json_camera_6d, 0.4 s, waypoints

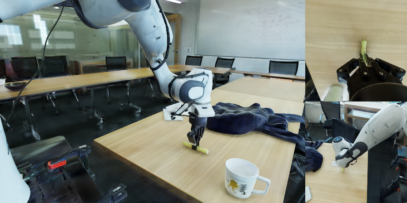R 191 199 827, -1 95 30, 62 -23 75, 16. Camera 451, 1 -96 -29
{"arm": {"position": [0.191, 0.199, 0.827], "rotation": [-0.782, -0.193, 0.593, 0.623, -0.226, 0.749], "gripper": 0.016}}

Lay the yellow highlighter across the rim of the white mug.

{"arm": {"position": [0.212, 0.138, 0.741], "rotation": [-0.782, -0.183, 0.596, 0.623, -0.224, 0.749], "gripper": 0.000}}
